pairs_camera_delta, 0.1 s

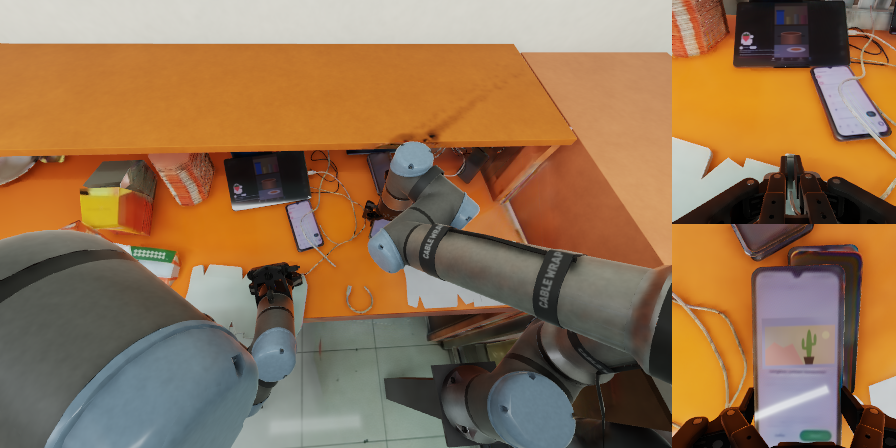R 145 10 808, -1 45 89, 95 27 -12, 80. L -162 123 747, -19 -34 92, 98 -17 13, 10. Camera 759, 3 -49 -87

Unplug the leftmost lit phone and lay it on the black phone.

R: position x=+6 y=+1 z=+0 rotation rx=+0.2 ry=+0.0 rz=+0.9 grip=-13 | L: position x=+0 y=+0 z=+0 rotation rx=+0.1 ry=+0.0 rz=+0.0 grip=-10
